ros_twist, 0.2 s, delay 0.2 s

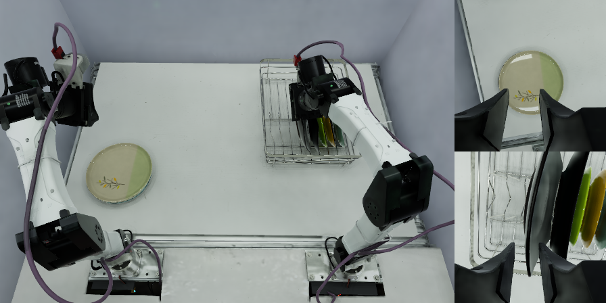R 390 -188 200, 56 6 -83, 13 -99 2, 28. L 307 378 308, 69 -13 -72, -18 -98 0, 36. Camera -164 16 962, 49 1 -87, 1 -100 0

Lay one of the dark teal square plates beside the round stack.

right_twist: {linear: {x: 0.015, y: 0.002, z: -0.021}, angular: {x: 0.00, y: 0.00, z: 0.00}}
right_gripper: {position: 0.028}
left_twist: {linear: {x: 0.000, y: 0.000, z: 0.000}, angular: {x: 0.00, y: 0.00, z: 0.00}}
left_gripper: {position: 0.036}
